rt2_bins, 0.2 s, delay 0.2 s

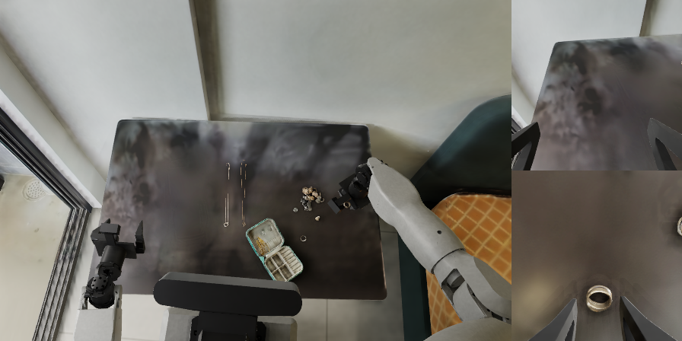R 582 -312 22, -6 9 -99, 77 63 1, 34. L 412 346 160, 94 2 -34, 1 -100 -4, 89. Camera 63 -33 1276, 44 2 -90, 7 -100 1

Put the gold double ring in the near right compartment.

0 129 128 124 128 128 128 158 128 128 128 128 128 128 3
